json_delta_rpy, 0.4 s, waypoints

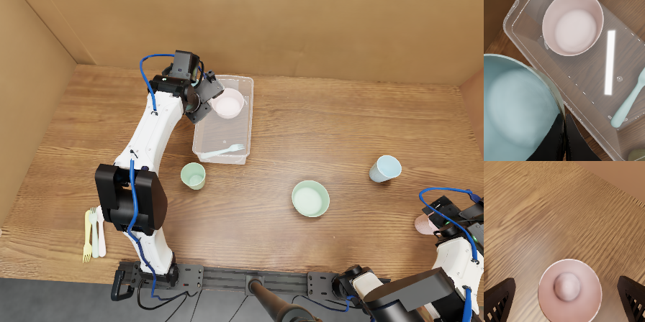R 201 -536 132, 46 -52 -72, -75 -66 0, 93. L 476 199 182, 43 -6 -90, -67 -69 -28, 3. Camera 29 50 862, 38 1 -92, 6 -100 1

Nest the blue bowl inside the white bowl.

{"right": {"position": {"x": -0.2, "y": -0.2, "z": -0.1}, "rotation": {"roll": 0.0, "pitch": 0.0, "yaw": -0.1}, "grip": 1.00}, "left": {"position": {"x": 45.4, "y": -82.0, "z": 11.0}, "rotation": {"roll": 1.1, "pitch": -1.0, "yaw": -16.3}, "grip": 0.00}}
